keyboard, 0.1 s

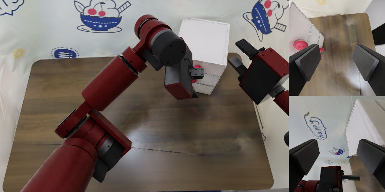R 262 520 380, -47 8 88, 4 100 -7, 66. L 132 586 308, 50 87 -6, -10 -1 -99, 56. Camera 831, -3 91 42, 100 3 0

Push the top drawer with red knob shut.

esc
